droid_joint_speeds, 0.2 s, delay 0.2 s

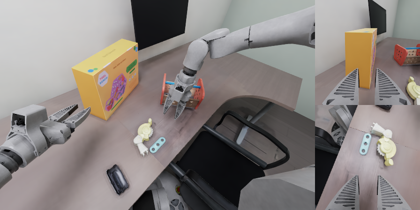R joints 65 -52 -138 -104 14 15 57, 431 -179 106, -12 19 -98, 60 80 8, 53. L joints 115 35 -31 -155 -42 22 -2, 417 211 216, 87 -34 -35, -37 -93 0, 47. Base. Head -12 48. Camera 48 11 625, 65 -19 -74, -19 -98 9

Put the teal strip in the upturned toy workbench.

[-0.46, -0.14, 0.00, 0.32, 0.57, 0.26, 0.02, 0.57, 0.00, 0.00, 0.00, 0.00, 0.00, 0.00, 0.00, 0.60, 0.000, 0.000, 0.00, 0.00, 0.00]
